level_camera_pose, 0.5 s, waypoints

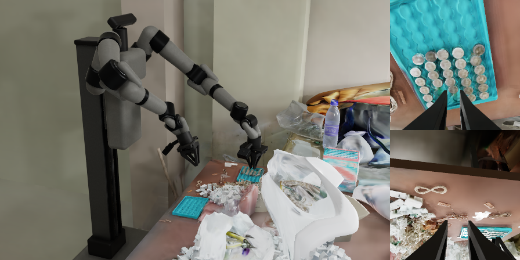R 5 744 1661, 41 91 -10, 25 0 97, 21. L 240 790 1722, 0 100 1, -83 -1 55, 13. Camera 819, 0 34 94, 100 0 0
R501686665541591490525500597021 L560697681500600501417499555013

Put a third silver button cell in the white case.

R501686665541591490525500597022 L560699680499600500417499555014
